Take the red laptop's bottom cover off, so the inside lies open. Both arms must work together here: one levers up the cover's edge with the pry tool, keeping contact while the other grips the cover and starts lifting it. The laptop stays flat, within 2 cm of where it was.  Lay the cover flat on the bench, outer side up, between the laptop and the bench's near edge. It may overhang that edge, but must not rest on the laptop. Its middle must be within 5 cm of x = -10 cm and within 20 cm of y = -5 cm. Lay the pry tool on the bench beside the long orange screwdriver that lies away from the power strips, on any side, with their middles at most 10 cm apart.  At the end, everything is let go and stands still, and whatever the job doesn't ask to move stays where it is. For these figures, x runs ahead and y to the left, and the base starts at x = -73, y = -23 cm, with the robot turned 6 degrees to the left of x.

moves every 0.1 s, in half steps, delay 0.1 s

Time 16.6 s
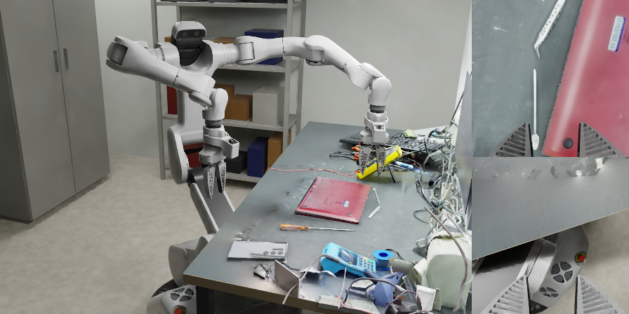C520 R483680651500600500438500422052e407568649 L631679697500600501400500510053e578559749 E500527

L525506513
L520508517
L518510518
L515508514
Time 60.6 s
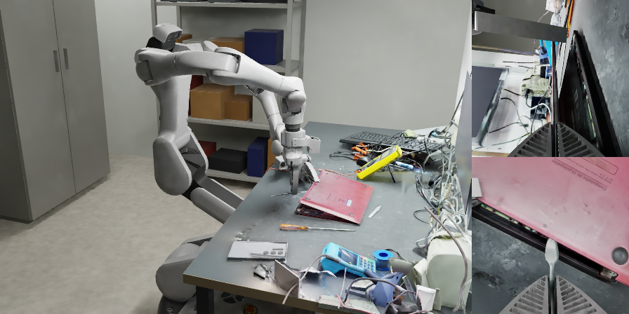C520 R555690677505600500508500400005e490575637 L580688697532509406487599505003e530606814 E500527

hold
L503502503
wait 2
R500496500 L503496501
R500490500 L503492501
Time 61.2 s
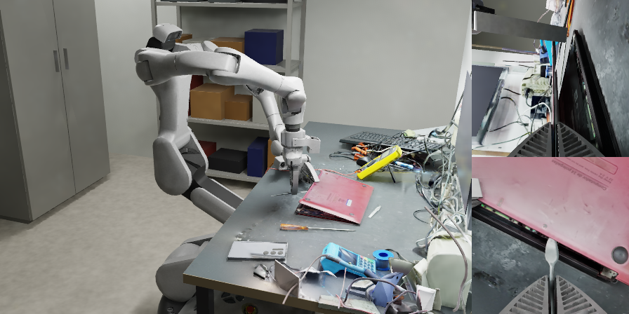C520 R555690677505600500509500400005e490575637 L580688698533509406487599505003e530606814 E500527

R502482499 L502486499
R504476500 L501480497
R504472500 L502472499
R504470500 L502470499
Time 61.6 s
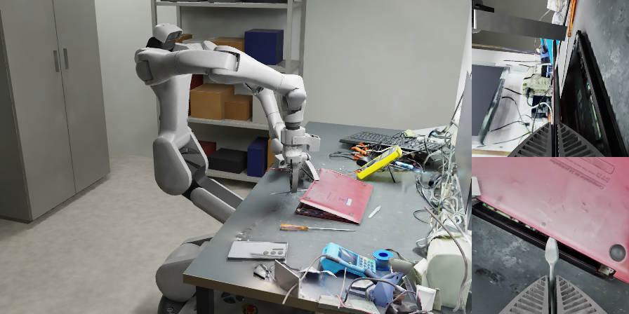C520 R554688677504600500509500400005e490573636 L579686698533510406486599505003e529604816 E500527

R504470500 L504472499
R504472500 L504474499
R504482500 L504482499e494496513
R504490500 L504490499e495502508
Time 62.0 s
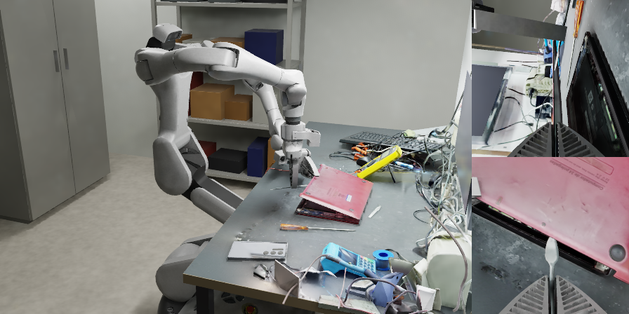C520 R554684677504600500509500400005e490571636 L580681698533509406486599505003e529601818 E500527

R503494501 L494500500
R503494501 L490502497
R503496501 L494496496
L494496496
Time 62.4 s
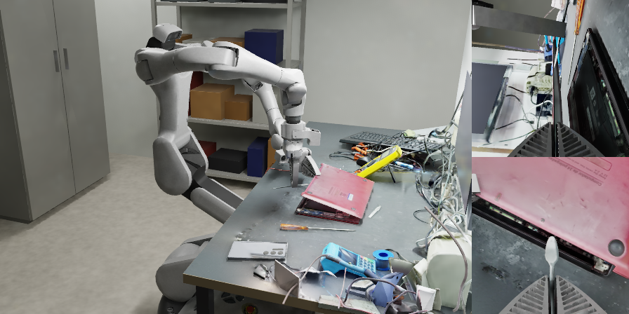C520 R555683677505600500509500400005e490570636 L580681698534510406487599505003e528602819 E500527

L496496495
L497496497
L497498497
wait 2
R486500490 L499498498499500498497
R467502480 L499496498498500494497
R460508455500504500495 L503496501497498491497
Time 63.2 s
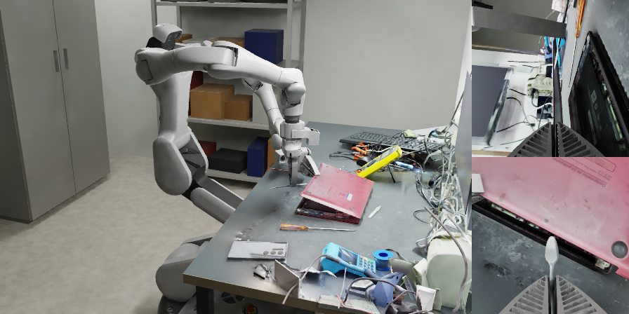C520 R553683676504600501509501400005e488570634 L579681697533509406488599505003e528602819 E500527

R462510437498508501495 L506500504497498491497
R491510429499510503495 L506500504497498492497
R518510427499508503495 L506500504498498494497
R524514432499508503495 L506500504500496494497
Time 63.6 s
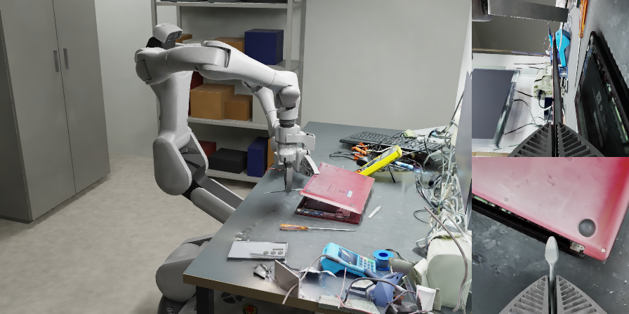C520 R549684665504600500504500400005e483569628 L579680697533504406492600502003e528603818 E500527

R521516437500508504495 L493504509500496494497
R523514436501508504495 L477504513
R523516436501506504495 L471508519e478512527
R523518436500508504495 L456510525499498498497e472514534
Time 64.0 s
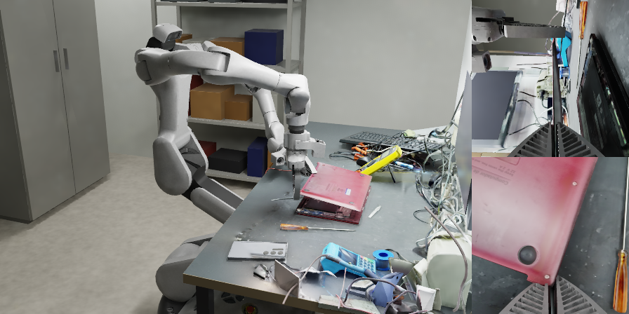C520 R555685652503600501499501400005e485574630 L576679698534502406496600501003e527605820 E500527

R523520436500508504495 L438522534
R522520443500506504495 L435520531501498497497
R508530465500504504495 L441512530
R501538485e517522528 L439512531
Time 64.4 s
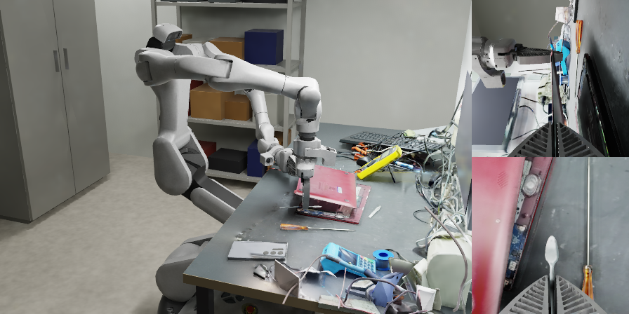C520 R561687639501600500494500400005e490580636 L564681702534501406497600500003e522606826 E500527

R500538489501502502495e513518523 L439514531499498498497
R505530492 L439512531499498496497e465516528
R499530498 L435514532500498496497e464516528
R495530498 L430522536
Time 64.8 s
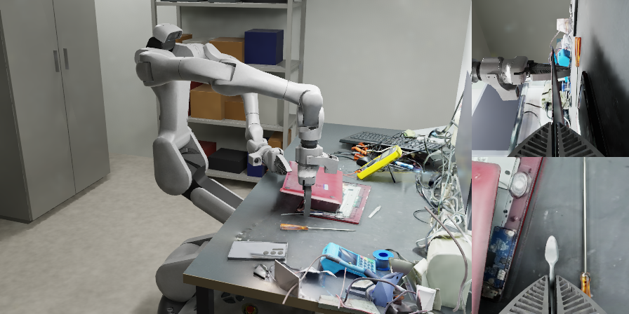C520 R562693637501600500492500400005e492584640 L552681707534499406500600499003e517608830 E500527

R494530496 L433518533501496497497
R497530497 L436512530
R495528498e507508512 L436514530499498498497
R496520500e506500511 L436512530499498496497
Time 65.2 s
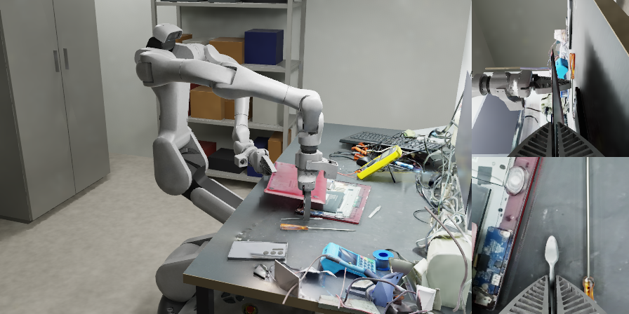C520 R561698637500600500492500400005e492587641 L538684712535498406501600499003e512611834 E500527

R503506503 L435512531e466518519
R505498502 L434512529e465518519
R501500497500500500515 L429520533502498499497
R499502496498500501515 L429520533501498497497
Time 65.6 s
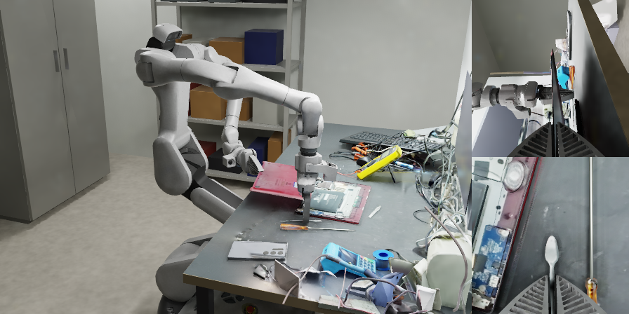C520 R561699637500600501492501400006e492587641 L525685717535497406503600498003e507614836 E500527

R496502495498500501513 L438516527500498496497
R496488500 L454532521
R499470498e503466497 L469546515
R501474497e504468500 L484534510e472526500
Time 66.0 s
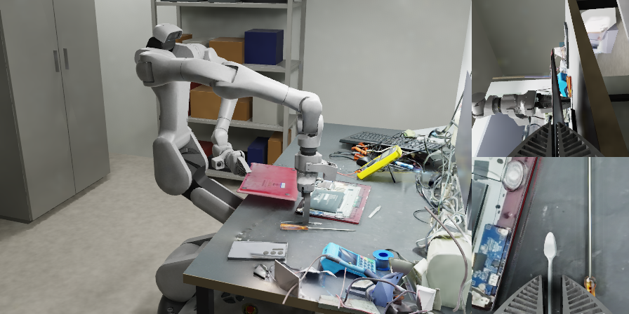C520 R560698637500600500492500400018e492585641 L514689721535495407506600497003e503619837 E500527

R510466503 L486526507
R507464506 L486528507
R502464499 L495524504
R500470500 L501518502
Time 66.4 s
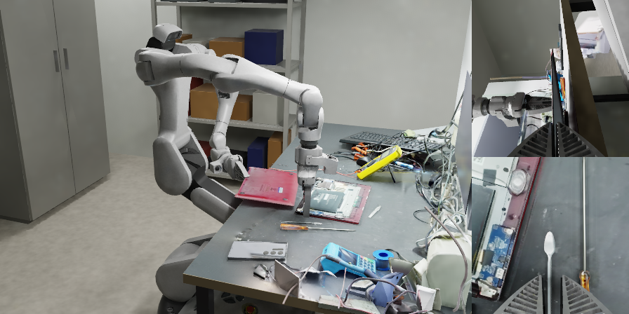C520 R561692637500600500492500400018e492579640 L513694722535496407506600498003e499623836 E500527

R500476500 L497514503
R501480502e505478507 L494514502
R501482504e505476507 L494516502
R508480505 L495516504
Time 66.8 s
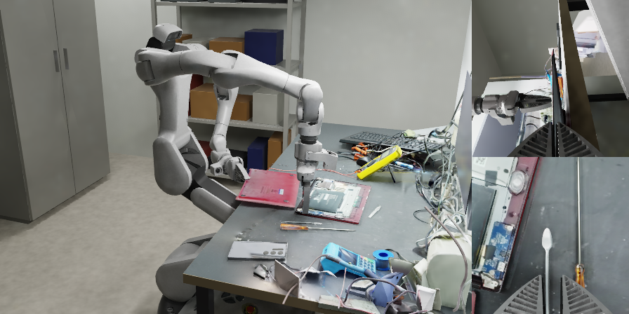C520 R560688636500600500492500400018e492576639 L513696722536496407506600497003e498624836 E500527

R506484504 L495516504
R501486504 L495516504
R499488503 L497514503
R498492501 L497510503
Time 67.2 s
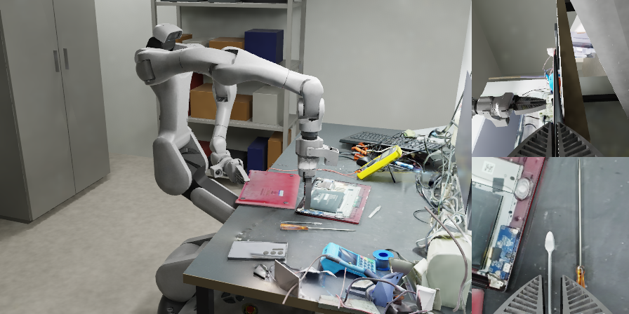C520 R561685637501600500492500400018e492573639 L513698722536495407506600497003e496626836 E500527

R497496499e505492507 L497508503e489504504
Re505492507 L497506503e489504504
R504496505 L493508505
R504498505 L495508504
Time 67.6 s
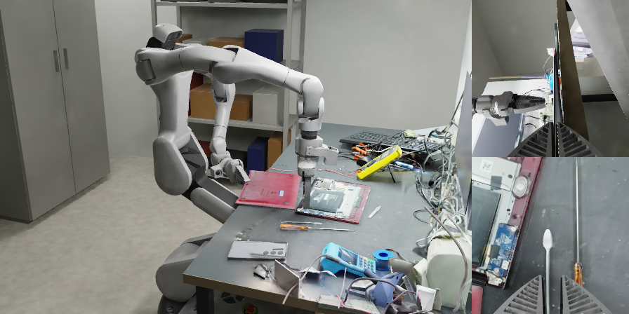C520 R561684636500600500492500400018e492572639 L513698722536495407506600497003e495626836 E500527

L499506503
L501504502
hold
hold
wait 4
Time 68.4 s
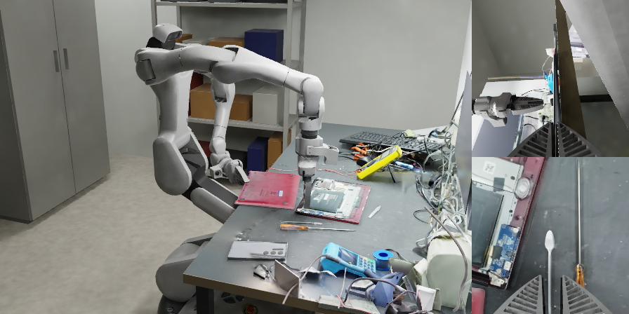C520 R561684637500600500492500400018e492572640 L512699722536496407505600498003e495626836 E500527

hold
L500502500500500500521
L500502500500500500521
L493500515500500500517
L485500533
L475504548e434492539
